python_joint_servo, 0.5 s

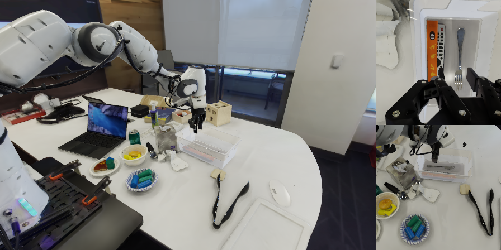R joints -6 60 -12 -72 16 135 73, 742 -185 157, 8 2 -100, 99 -12 8, 42. Camera -49 -614 642, 76 47 -45, 52 -85 -2
arm.servo_j([-0.106, 1.051, -0.207, -1.254, 0.283, 2.354, 1.273])
arm.gripper.move(0.042)

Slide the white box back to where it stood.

arm.servo_j([-0.063, 0.883, -0.237, -1.556, 0.253, 2.409, 1.264])
arm.gripper.move(0.048)
